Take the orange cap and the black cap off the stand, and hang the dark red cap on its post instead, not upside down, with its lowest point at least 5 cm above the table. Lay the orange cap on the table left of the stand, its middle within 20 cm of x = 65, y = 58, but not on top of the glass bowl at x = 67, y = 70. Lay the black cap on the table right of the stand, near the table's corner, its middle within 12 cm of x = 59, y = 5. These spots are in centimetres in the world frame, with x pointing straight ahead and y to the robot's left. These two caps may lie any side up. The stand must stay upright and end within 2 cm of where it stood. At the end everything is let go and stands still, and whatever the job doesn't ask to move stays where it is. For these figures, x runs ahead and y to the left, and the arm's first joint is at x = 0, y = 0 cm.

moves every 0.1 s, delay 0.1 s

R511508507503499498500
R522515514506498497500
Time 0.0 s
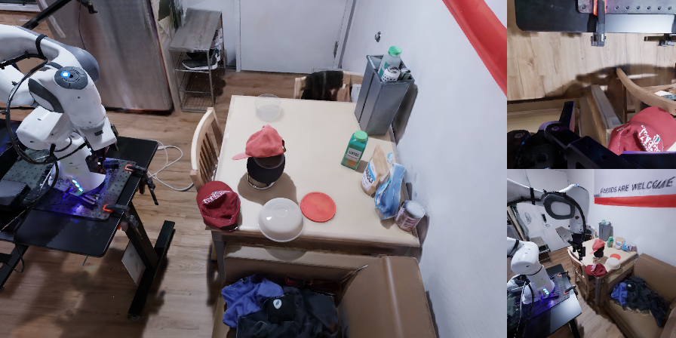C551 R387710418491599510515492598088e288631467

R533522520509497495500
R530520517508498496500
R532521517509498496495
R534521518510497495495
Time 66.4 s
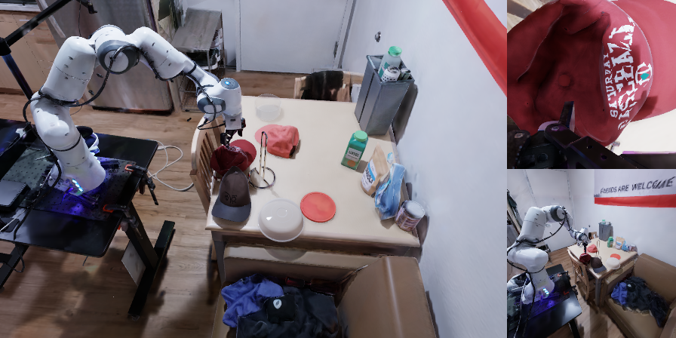C551 R478791521501600508561494579088e387655493

R501496506505500499500
R501496504503501499500
R501496504
R500496504
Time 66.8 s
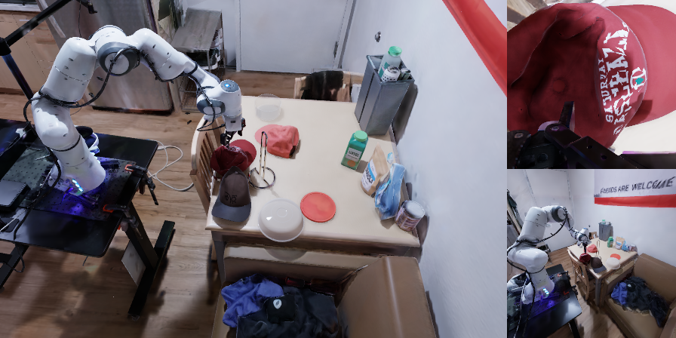C551 R478791521500599510561492579088e387655492

R500496504
R500496502
R500497501
hold
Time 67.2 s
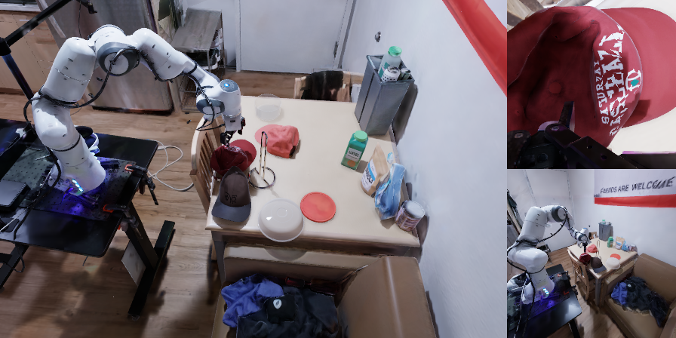C551 R478790522501599512561490579088e387654491

hold
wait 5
R501516501
R501530501500499499500
R501536502
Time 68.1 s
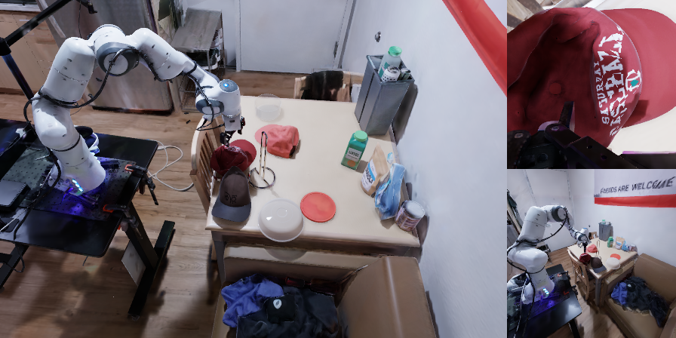C551 R478791522502599512561489578088e388655491

R502541502
R503539502499498499500
R506534503
R508525504
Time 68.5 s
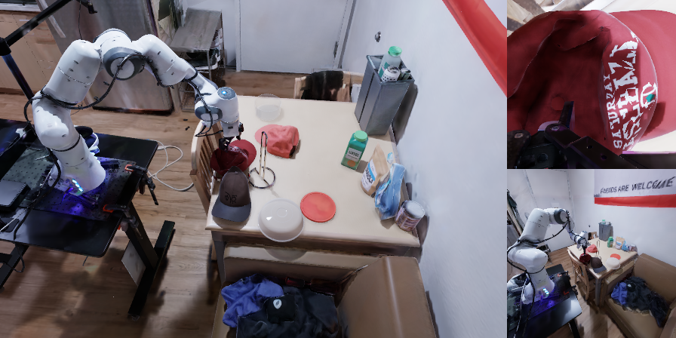C551 R476801522502599511561490578088e390659492

R510521504
R511518504
R511517504
R510517504
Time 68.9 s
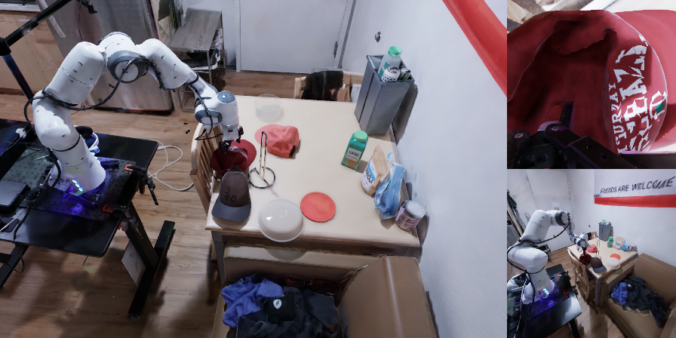C551 R476806522502599511561490578088e392662493

R510518504
R509518504
R509518504
R509514504
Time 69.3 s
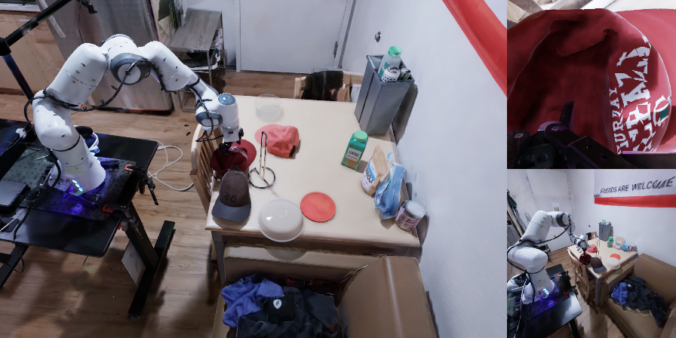C551 R476809523502599511561490578088e393664493

R509511504
R509508503
R509507503
R508507503
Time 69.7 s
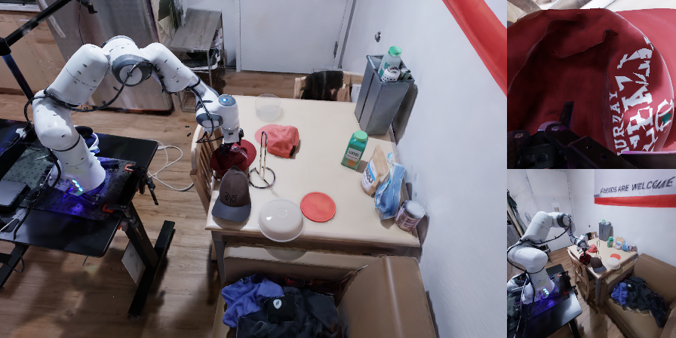C551 R477810523503599511561490579088e394666494

R507507502
R505505501
R502503501
hold
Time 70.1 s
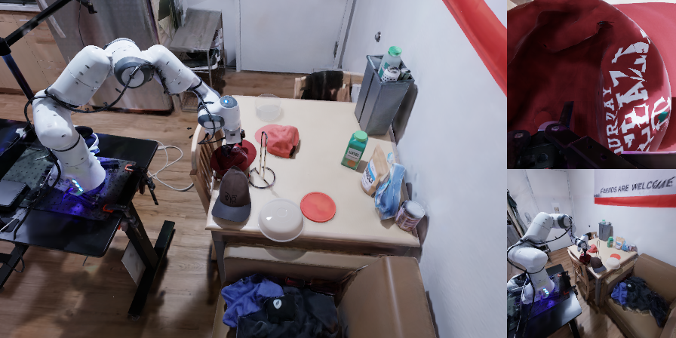C551 R479812523503599511560489579088e395668494

hold
R498498500
R498498500
R498498499
R498498499
R498498499
R498498499
R498498499
R498498499
R498498499500500501460
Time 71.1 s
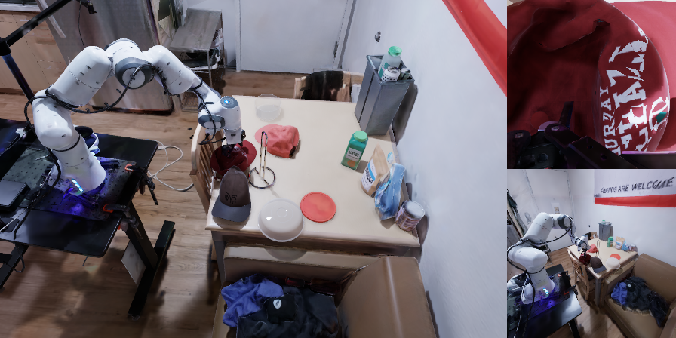C551 R479812524503599511560489579088e395668494

R498498499500500501460
R498498499500500501460
R499498500500500500460
R499499501500500500460
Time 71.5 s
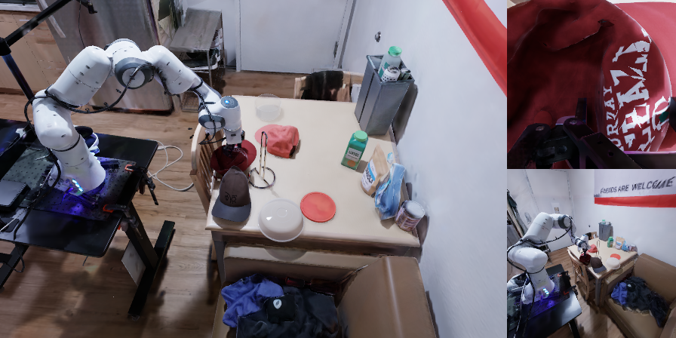C551 R479812523502599511560489579068e395668494

R499500501500500500460
R499500501500500500460
R499500501500500500460
hold
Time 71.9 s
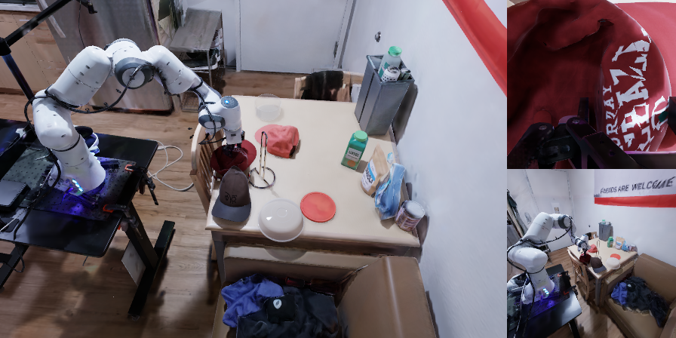C551 R479812524502599512560489579066e395667494

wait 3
R499492500
R499485500
R499478499
R498473499
R498479497
R497487496
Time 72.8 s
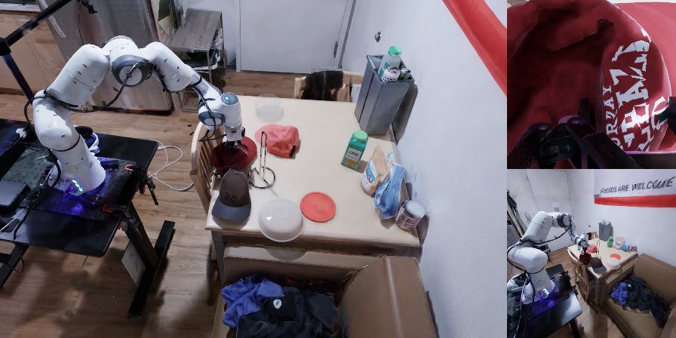C551 R479806525503599513560488579065e393665493

R497495494
R497500494
R498501494
R500501496
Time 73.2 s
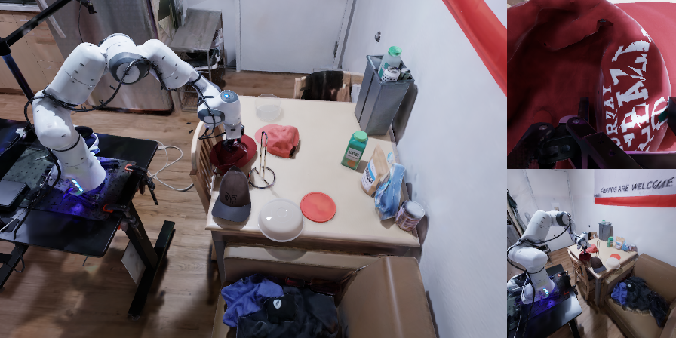C551 R478804525502599513560488579065e392663493

R501500498
hold
hold
hold
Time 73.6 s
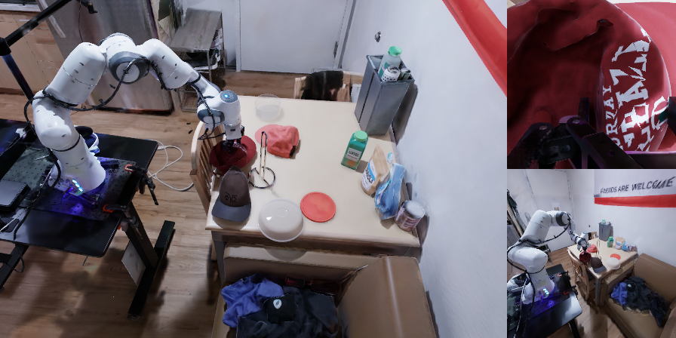C551 R478804524502599512560489580065e392663493

hold
hold
R497478503
R494456506500501499490
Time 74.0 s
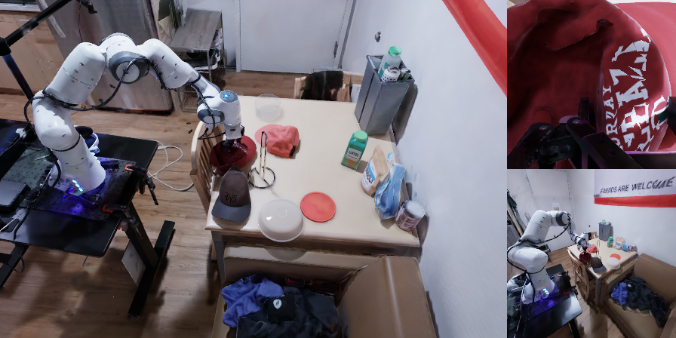C551 R478804524502599512560489579065e391662493

R491436508501502498490
R488425508502503498490
R490422503502504497490
R494424497502505497490
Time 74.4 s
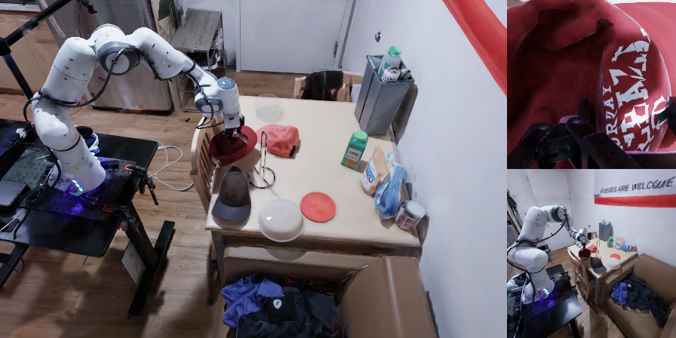C551 R479787527506599513561487578065e385653492

R499427491503506496490
R504429489503507496490
R507430488503508495490
R509431489503508495490
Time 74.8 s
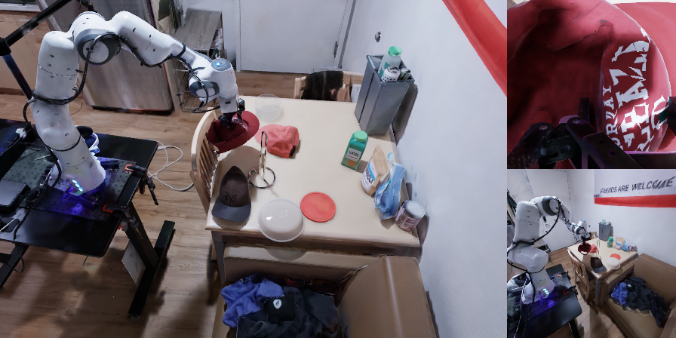C551 R481764525511598515566481573065e376641487

R510431490503508494490
R510431491503508494490
R512434490503508494490
R513436489503507495490
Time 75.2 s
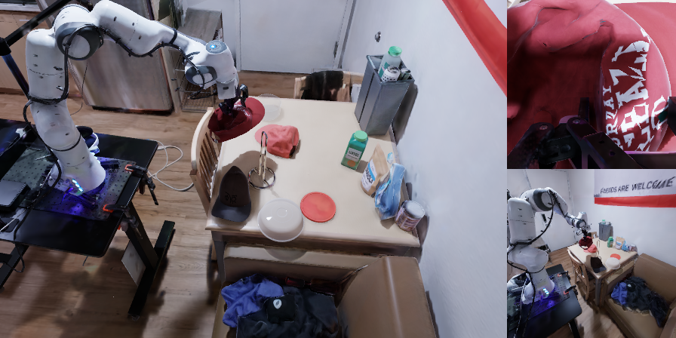C551 R485743522519597517571474566065e368634482

R519450484503506496490
R526462479503505496490
R525477483501504497490
R531491480501503498490
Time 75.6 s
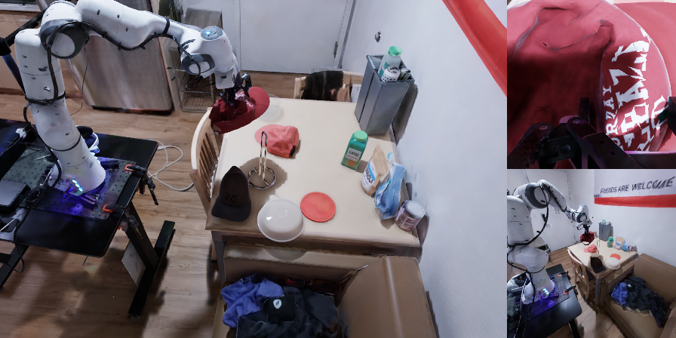C551 R489727516526595518574469560065e363630477

R535500478
R540504476501501499490
R545508474501500498490
R548510474
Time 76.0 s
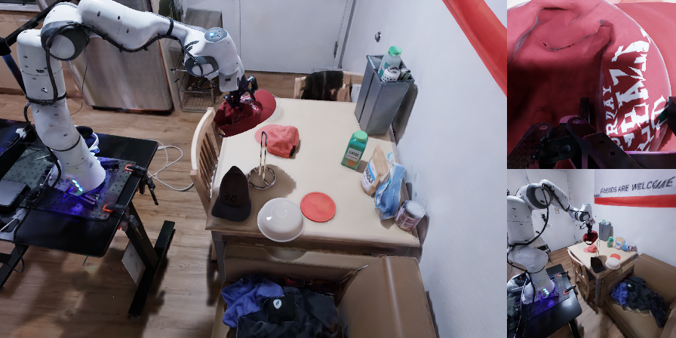C551 R496725507528595517576468557065e365631476

R549511474502499498490
R548518476503499498490
R546524479503498498490
R536522488502498499490
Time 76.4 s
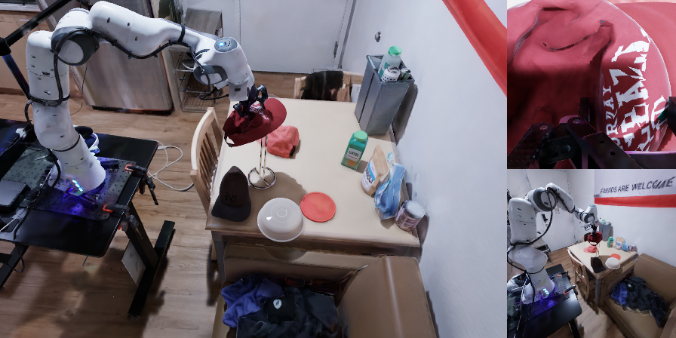C551 R507729496529594517577466554065e373635476

R528530498502497499490
R521534506502497498490
R517534510503496498490
R517532509503497497490
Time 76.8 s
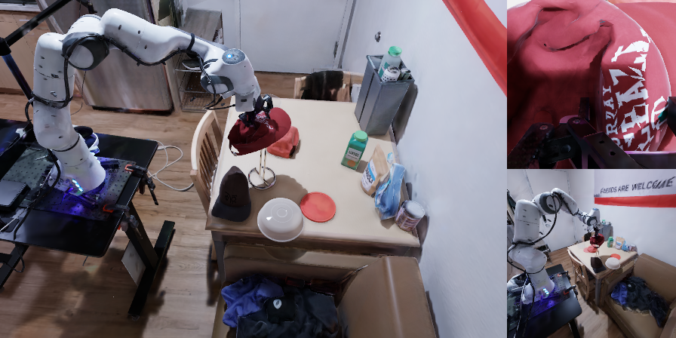C551 R509736493528595516578468554065e378639476

R517528506503497496490
R517524505502498496490
R516519504502498496490
R515516505502498496490
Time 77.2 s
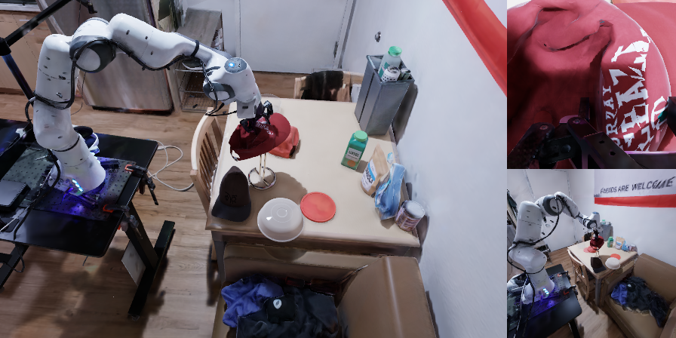C551 R510744494527595516577469555065e381642477

R515514505503498496490
R514513505503498496490
R514514504503498496490
R514514504503498496490
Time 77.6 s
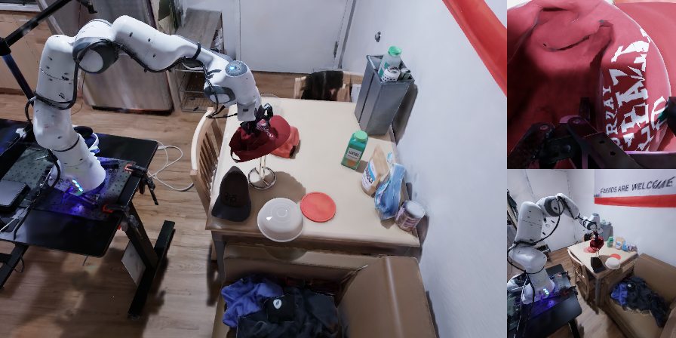C551 R510747494527595516578469555065e382643478

R514513504502498496490
R513511504502498496490
R513508504502498496490
R513506504502498496490
